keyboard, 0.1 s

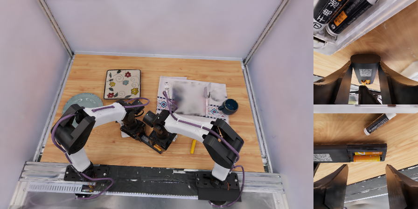R 19 895 247, 1 100 -1, 82 -1 -57, 55. L -68 923 305, 16 98 -11, 56 0 83, 39. Camera 937, 1 88 47, 100 -1 0

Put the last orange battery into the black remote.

L> x15
